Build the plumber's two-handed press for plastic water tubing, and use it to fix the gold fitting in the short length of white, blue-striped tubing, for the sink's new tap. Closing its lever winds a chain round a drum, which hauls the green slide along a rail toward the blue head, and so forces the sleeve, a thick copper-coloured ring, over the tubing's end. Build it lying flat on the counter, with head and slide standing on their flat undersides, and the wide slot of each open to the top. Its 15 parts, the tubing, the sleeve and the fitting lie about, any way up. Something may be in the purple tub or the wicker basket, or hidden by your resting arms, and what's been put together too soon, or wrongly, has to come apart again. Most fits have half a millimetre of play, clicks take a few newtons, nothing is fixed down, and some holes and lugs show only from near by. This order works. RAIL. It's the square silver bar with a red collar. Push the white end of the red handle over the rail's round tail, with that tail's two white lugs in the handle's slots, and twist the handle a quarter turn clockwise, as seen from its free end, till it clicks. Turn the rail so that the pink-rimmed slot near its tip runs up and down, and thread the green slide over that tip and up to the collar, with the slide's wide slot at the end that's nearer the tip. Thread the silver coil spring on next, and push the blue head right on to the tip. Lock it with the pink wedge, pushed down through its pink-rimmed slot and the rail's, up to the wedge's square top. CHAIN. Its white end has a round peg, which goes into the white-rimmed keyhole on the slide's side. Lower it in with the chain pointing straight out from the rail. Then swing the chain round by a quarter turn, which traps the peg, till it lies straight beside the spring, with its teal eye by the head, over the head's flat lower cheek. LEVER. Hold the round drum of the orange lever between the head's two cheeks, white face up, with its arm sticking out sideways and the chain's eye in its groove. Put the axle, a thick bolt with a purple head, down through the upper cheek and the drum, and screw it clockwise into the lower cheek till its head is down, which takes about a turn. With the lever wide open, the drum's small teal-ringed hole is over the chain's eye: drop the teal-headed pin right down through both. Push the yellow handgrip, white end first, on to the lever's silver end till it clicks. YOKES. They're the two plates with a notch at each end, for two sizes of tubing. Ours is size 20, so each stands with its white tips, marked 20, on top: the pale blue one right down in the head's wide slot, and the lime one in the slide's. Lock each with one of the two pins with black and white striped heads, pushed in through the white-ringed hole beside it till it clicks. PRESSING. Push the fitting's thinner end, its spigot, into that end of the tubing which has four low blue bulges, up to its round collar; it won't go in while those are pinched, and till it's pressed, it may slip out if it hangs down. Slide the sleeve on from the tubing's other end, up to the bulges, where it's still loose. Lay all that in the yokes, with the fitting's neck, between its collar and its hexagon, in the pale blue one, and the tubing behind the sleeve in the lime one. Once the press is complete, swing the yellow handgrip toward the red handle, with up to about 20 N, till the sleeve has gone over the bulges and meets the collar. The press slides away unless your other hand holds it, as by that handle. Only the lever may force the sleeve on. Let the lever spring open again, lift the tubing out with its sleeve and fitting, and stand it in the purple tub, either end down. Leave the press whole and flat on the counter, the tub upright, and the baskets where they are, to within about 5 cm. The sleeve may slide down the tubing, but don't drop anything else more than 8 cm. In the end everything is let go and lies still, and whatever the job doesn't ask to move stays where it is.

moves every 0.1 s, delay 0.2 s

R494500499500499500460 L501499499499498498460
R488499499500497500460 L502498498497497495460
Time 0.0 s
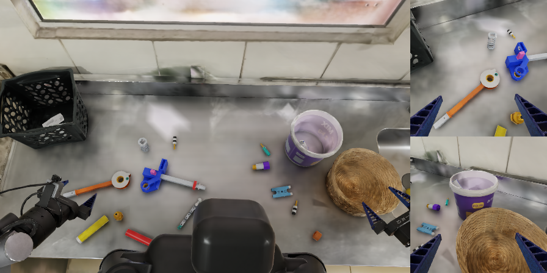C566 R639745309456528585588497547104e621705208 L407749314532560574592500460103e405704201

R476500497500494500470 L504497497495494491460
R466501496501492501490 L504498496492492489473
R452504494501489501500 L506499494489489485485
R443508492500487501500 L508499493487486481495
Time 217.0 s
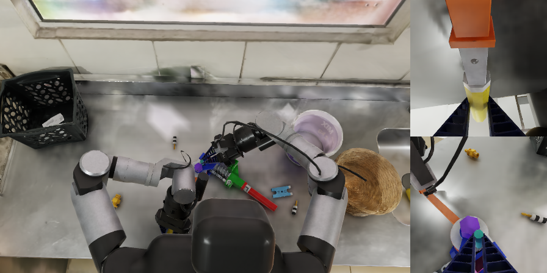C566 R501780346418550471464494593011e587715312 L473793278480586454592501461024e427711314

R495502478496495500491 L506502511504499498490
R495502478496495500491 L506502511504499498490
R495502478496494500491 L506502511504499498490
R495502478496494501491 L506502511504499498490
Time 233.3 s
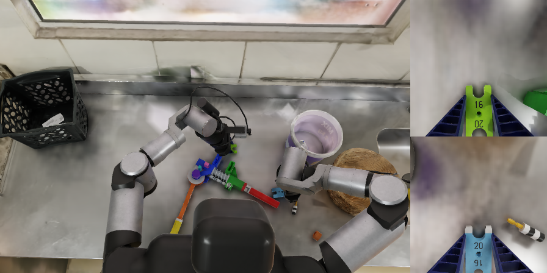C566 R585793323529596504515499401036e615690293 L533793366553585499499500400036e455722317

R488479510501514500490 L484478514500488500490
R480483514501520500490 L474486522501481499490
R477487517501526500490 L469493527502477499490
R473493520501530500490 L469503524501478500490
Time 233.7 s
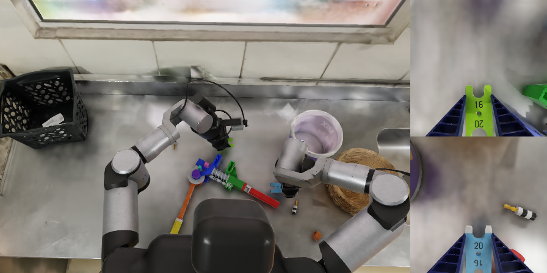C566 R580786326529596498494500400036e611688296 L527785373553584509518500402036e449718318

R471498521501532499490 L473506521500481500490
R470502520500532499490 L480507515500486500490e491507497
R471504520500531500490e468502519 L486505511500490500490e494507497
R476505517501526500490e473500514 L495502503500496499490
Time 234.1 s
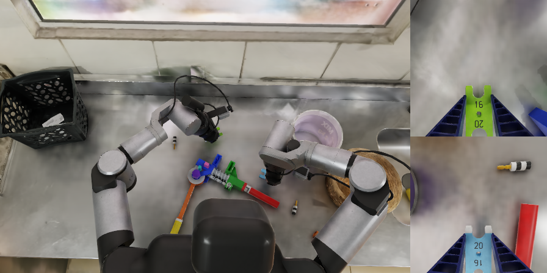C566 R569786333526595485450500413036e601690305 L515787382547585525545501411036e441718317

R483505515501521499490
R488504509500515500490
R491503507500510500490
R496502503500505500490
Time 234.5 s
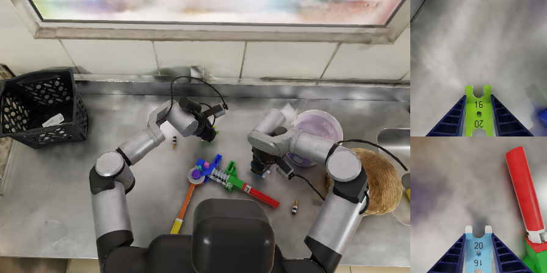C566 R561788339521595478426501433036e592691310 L514788383547585526548501412036e440719317

hold
hold
hold
hold
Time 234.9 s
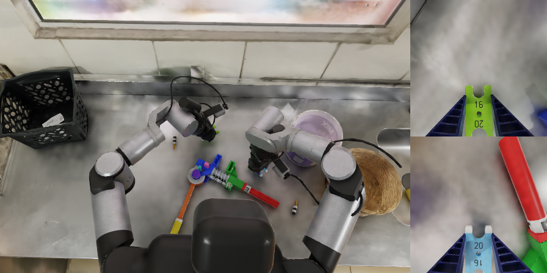C566 R560789340520595477423501436036e590693311 L514787383547584526548501412036e440720317

R499502500 L500503500
R499505500 L501506500
R499510500 L501512500
R499514500 L501516500
R500514499 L500516499
R501512499 L500513499
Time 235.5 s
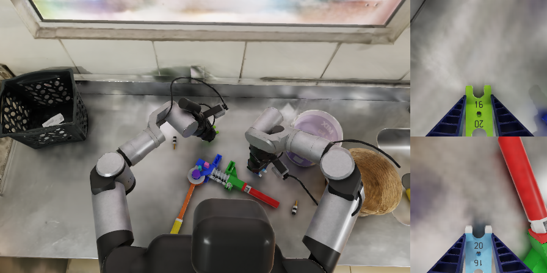C566 R559792340519596477423501437036e590694311 L514791383547584527548501412036e441721316

R501508500 L501508499
R501504500 L501505499
L501503499
L501502499
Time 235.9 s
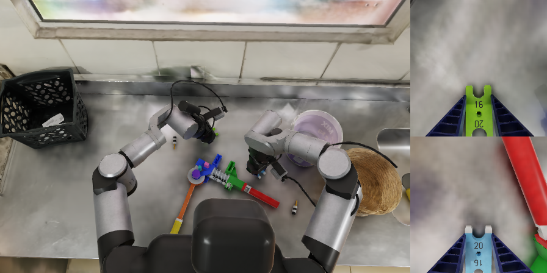C566 R559795340519595477422501437036e590696312 L514794384547584527548501412036e441723316

L501502499
L501502499
L501501499
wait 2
R500501500500500500514 L500501499499500500514
R500500500500500500514 L500500499500500500514
R500500500500500500512 L500500500500500500512
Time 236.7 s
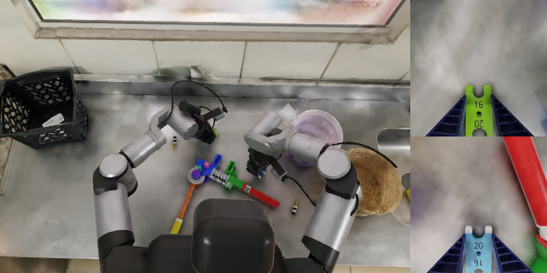C566 R559795340520595477423501437036e589696312 L514795383547584526548501412036e442723316

hold
hold
hold
hold
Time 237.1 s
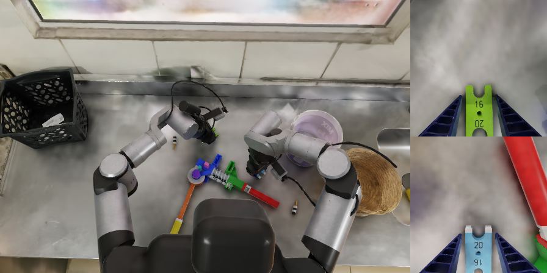C566 R559795340520595477423501437048e589696312 L514795383547584526548501412048e442723316

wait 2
R500497501 L499496499
R499494501 L498492499
R499489501502500502500 L494486498502499497500
R498486501503500503500 L491482496503499494500
R498485501506500506500 L485483492506500489500
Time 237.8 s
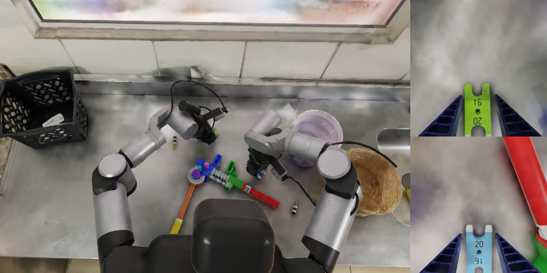C566 R560793340519596478423501437048e591695311 L513792383548583527548500412048e437723315

R498485500509500509500 L483483489509500484500
R501487498513500512500 L478490487511500481500
R500490497516500514500 L480495486512501479500
R501493494518500516500 L480501488509500483500
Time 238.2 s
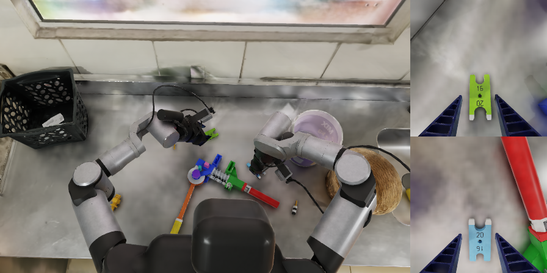C566 R560788341508599492422501437048e602690303 L507784380565567536548501412048e421726307

R500495492519499518500 L483502491506499487500
R501497491518499517500 L490500495504499491500
R502499490516500515500 L492502498502499495500
R501500491512500512500 L497500500
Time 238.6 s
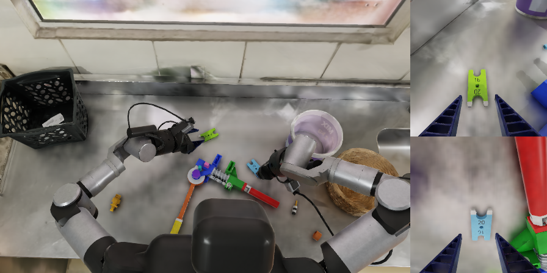C566 R560785341485597521422502437048e618687287 L500785376577549541547500412048e410733296

R501501492509500510500e517507472
R501501496506500507500e511506481
R501500497503501504500
hold
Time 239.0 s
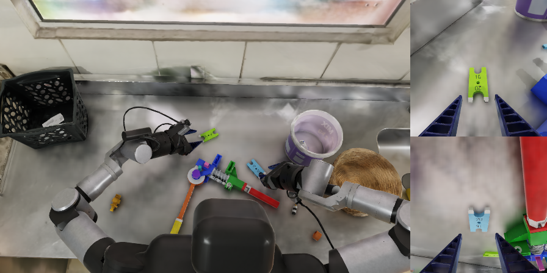C566 R561786338472589535422500438048e626688275 L500785375578547542547500412048e409735293

hold
hold
hold
hold
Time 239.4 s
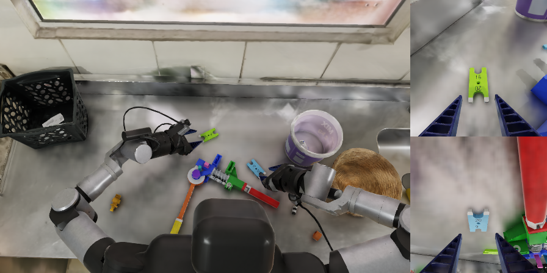C566 R561785338471588537422500438048e627689273 L500785376578547542547500412048e409736293

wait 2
R499504501500500500512 L502503501500499500512
R499508502500500500512 L503506502500499500512
R497515503500499500507 L508513503500500500507
R496521504 L510518506
R496523502 L510518505
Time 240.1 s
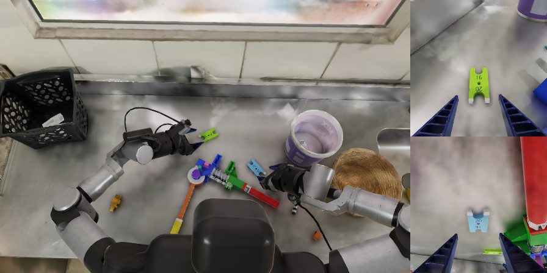C566 R560788339470588537422500438060e627691275 L501787377577547543549500413059e411737294

R497520502 L508516505
R499514501 L506510504
R499508501 L504505502
R500504501 L501501501e505506499
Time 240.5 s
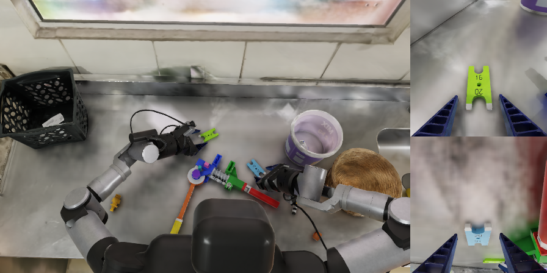C566 R559795340470588537422500437060e626694278 L505794378577547543548500413059e416741295

Le503506498
hold
hold
hold
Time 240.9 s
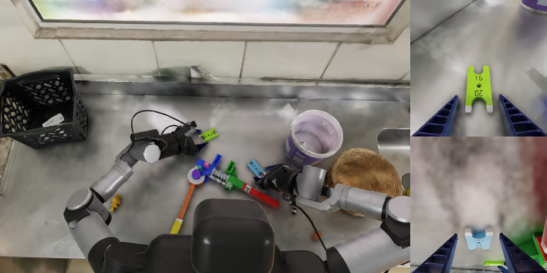C566 R559796341471588537422500438060e625695279 L505794379577546543548500413059e417743295

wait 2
R500500499500500500460 L500500500500500500460
R500500499500500500460 L500500500500500500460
R500500500500500500460 L500500500500500500460
R500500500500501500466 L500500500500500500465
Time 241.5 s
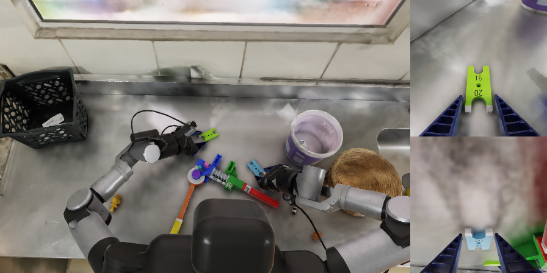C566 R559796341470588537422500437036e625695279 L505794379577547543548500412036e417743295

R500500500500501500466 L500500500500500500465
R500500499500500500466 L500500500500500500465
hold
hold
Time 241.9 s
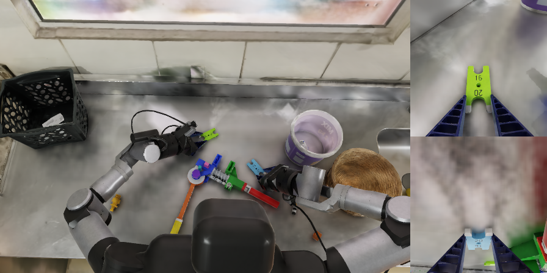C566 R559796341471588537422500438036e625696279 L505794379577547543548500412035e417743295

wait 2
L500497500
L500493500
L501486500
L501480500499500500490
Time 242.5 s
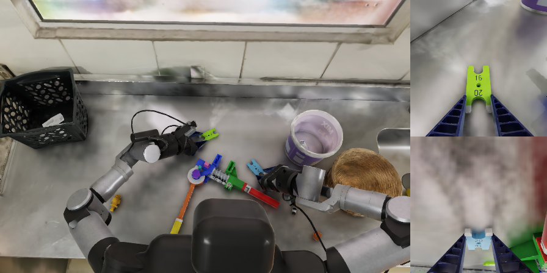C566 R559796341471588537422500438036e625696279 L505794378577547543549499413035e417743295

R500497500 L503472497495500499490
R500494500 L505468495492499498490
R499486502500501500490 L507464493487497497490
R497481502499502501490 L509465490482495496490
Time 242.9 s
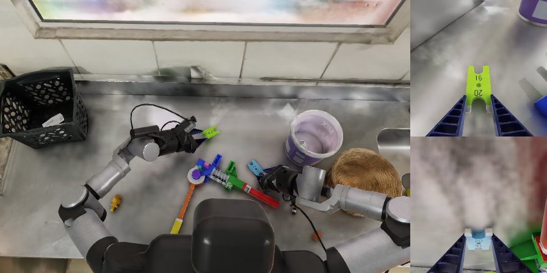C566 R559795340471588537422499438036e625695279 L506783378578548540550491414035e414736297

R490475502497505504490 L510465488478494496490e501480512
R485471503496508507490 L510468485475493496490e504482512
R477470503494512510490 L509469486473490496490
R473472502491516512490 L508472485472489497490
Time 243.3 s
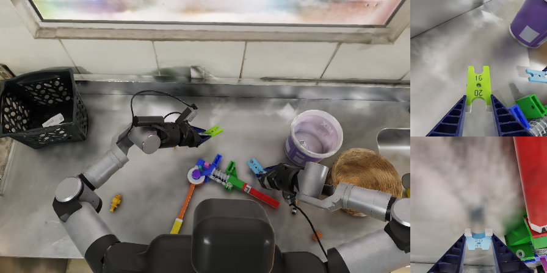C566 R556787340468588534417492445036e625691278 L509771372577557530557461428035e414727302

R467476502488519515490 L505477485472488499490
R464479502487521517490e496507511 L503480485472487500490
R465481501486521517490e496510511 L501483485473487502490
R466483500485521517490 L499485486473486503490
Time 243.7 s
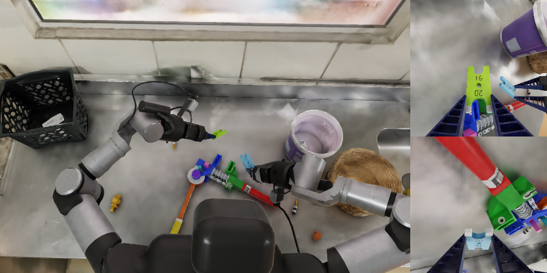C566 R543777341459586530410466474036e624690280 L512761365574565517566435463035e417719307

R468485501485522517490 L498488486473484504490
R469486501485521516490 L497491486474484505490
R471487502485520516490 L496495485475484506490e510492507
R473487503484521517490 L495497486475482507490e510494506
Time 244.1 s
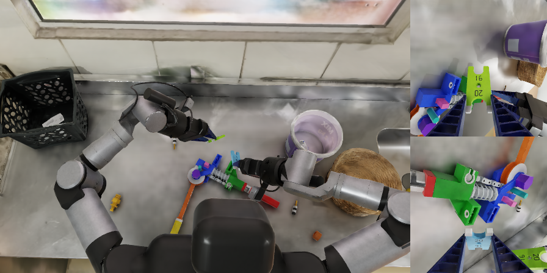C566 R531771340447580527419442514036e622693284 L511756358566575505574434507035e420712310

R477488503483521517490 L494499487476481508490
R478489503483520516490 L493500487477481509490
R481490504483520516490 L491505486478481510490
R483490505483520516490e500515503 L490508487478480510490
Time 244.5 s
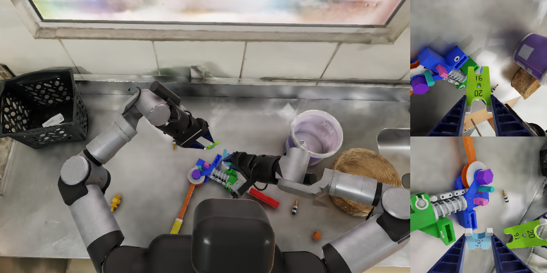C566 R521767341436572526446434552036e620696287 L508756353556582493573454550035e424709313

R487492506482520516490e501517501 L490512488480481511490
R488493507482520516490 L490514488481481511490
R491495508481520516490 L492514490485484509490
R493495508482520516490 L492514492488487508490
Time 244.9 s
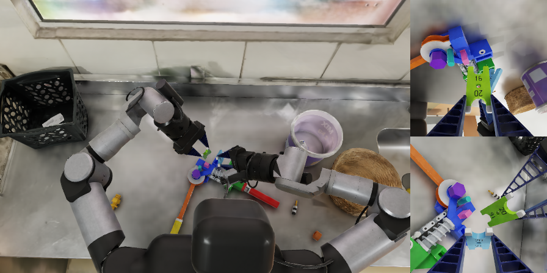C566 R516764343428563529482443580036e620701288 L503760347546587483559485580035e426707314

R497498509481520516490 L495511494492491506490
R498499509481519516490 L497509496495495504490
R501502510481519515490 L498505498498498502490e501506500
R502504510483517515490e503520493 L498504498e501506500
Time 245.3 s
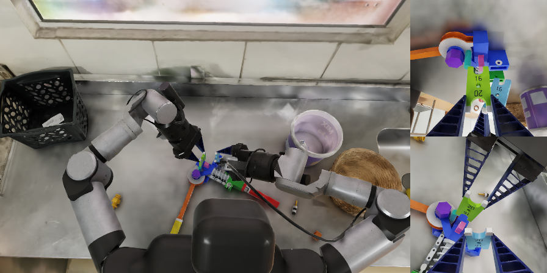C566 R514764347424554535520468593036e621706287 L501764346542588479547499588035e427707314

R503505508486514512490e503519493 L499504497
R503505507488512510490 L499504497
R502502506492508507490 L498504498
R501503505495505505490 L498504498
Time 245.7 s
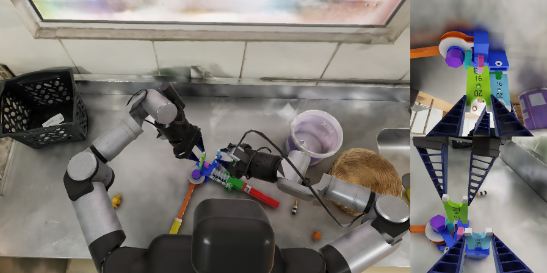C566 R516766350422548541544494590036e622712285 L501764346541589479546500589035e427708314

R500500503498503503490 L498504498
L498504498
R499498501 L498504498
R499498501 L498504497
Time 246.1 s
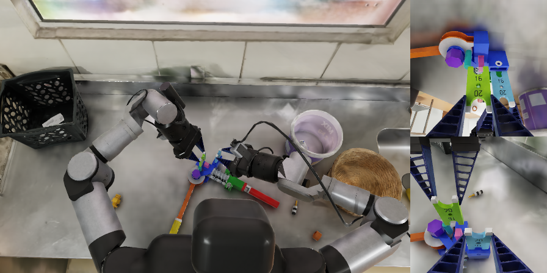C566 R516767351423547542548500588036e622714284 L501764346541589479546500589035e427708314

R499498501 L498504497
R499498501 L498504498
L498504498
L498504498
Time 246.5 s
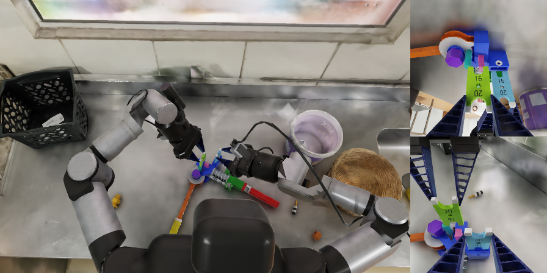C566 R516767351422547542548500588036e622714284 L502764345541588479546500589035e427708314

L498504498
L498504498
L498504498
L498504498
L498504498
R499502500 L498504498
R499504500501500499490 L498504498
R500507500 L498504498
R501508499 L498504498
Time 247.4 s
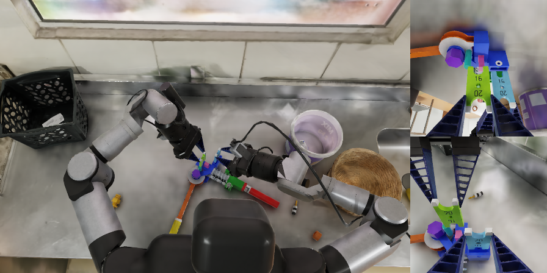C566 R516767351423547543548499588036e622714284 L501764345541588479546500589035e427708314

R501508499 L498504498
R501508499 L498504498
R500507499 L498504498
R500506499 L498504498
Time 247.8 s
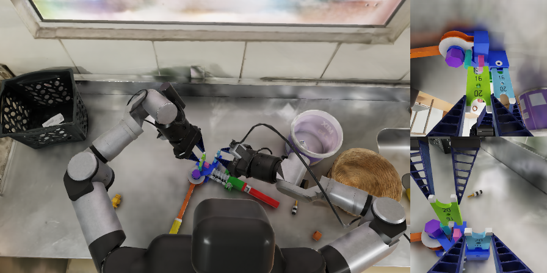C566 R516769351423546543548499588036e622716284 L501764345541588479546500589035e427708314

R501506498 L498504498
R502506498 L498504498
R502506498 L498504498
R502506498 L498504498
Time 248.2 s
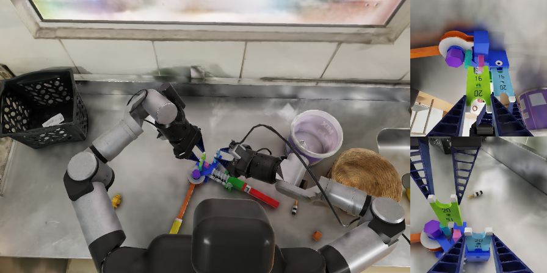C566 R515769351422546543548498588036e622716284 L501764345541588479546500589035e427708314

R502506498 L498504498
R502504499 L498504498
L498504498
L498504498
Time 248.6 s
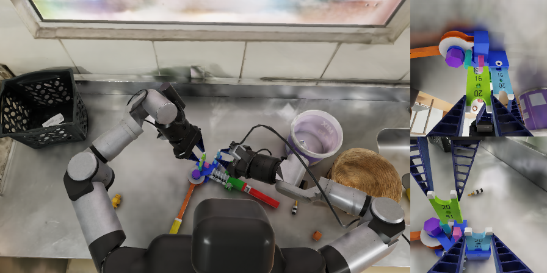C566 R516770351423546543548499588036e622717284 L501764345541588479546500589035e427708314

L498504498
L498504498
L498504498
L498504498
L498504498
R500503500 L498504498
R500506500 L498504498
R500512500 L498504498
R500515500 L498504498
R499516500 L498504498
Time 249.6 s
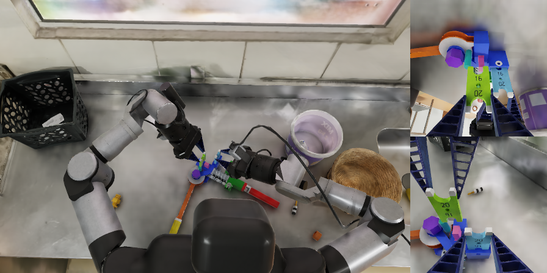C566 R516773351423547543548499588036e621718284 L501764345541588479546500589035e427708314

R499515500 L498504498
R499512500 L498504498
R499510500 L498504498
R499507501 L498504498
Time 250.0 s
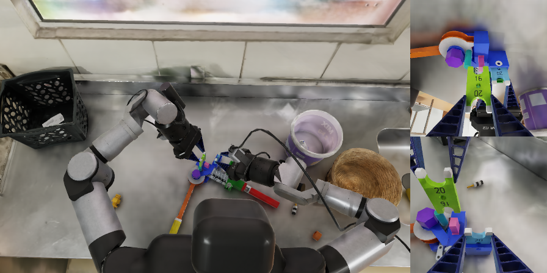C566 R516778351423547543548499588036e621721284 L501764345541588479546500589035e427708314

R499504501e499508498 L498504498
R499502500e499507498 L498504498
L498504498
L498504498
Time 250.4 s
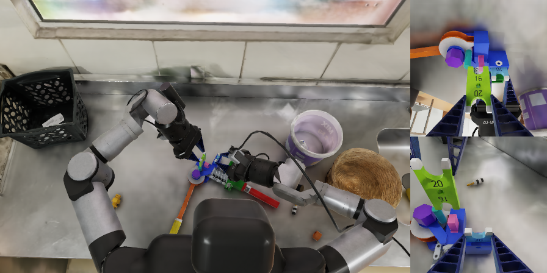C566 R516780351423547543548499588036e620723283 L501764345541588479546500589035e427708314

L498504498
L498504498
L498504498
L498504498
L498504498
L498504498
L498504498
L498504498
L498504498
L498504498
R500501500500501499514 L498504498
R500501500500501499514 L498504498
R500501500500500500512 L498504498
R497496501 L498504498
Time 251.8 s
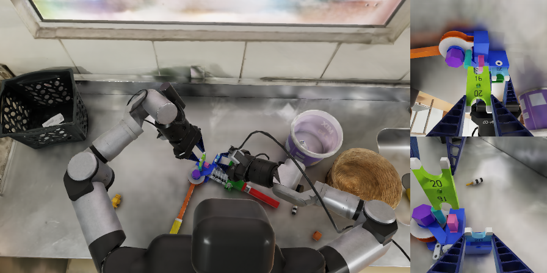C566 R516781351423548543549499587042e620724283 L501764345541588479546500589035e427708314

R502496499 L498504498
R505494498 L498504498
R513490497500499496500 L498504498
R518488496500498493500 L498504498
